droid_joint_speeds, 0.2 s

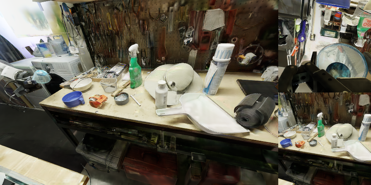R joints 52 37 -8 -104 -49 66 140, 436 133 136, -1 -100 -2, 99 -1 -14, 80. Camera 66 -585 378, 78 27 -56, 28 -96 -8

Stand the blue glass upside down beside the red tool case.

[-0.04, 0.21, 0.01, 0.04, 0.06, 0.14, 0.04, 0.54]
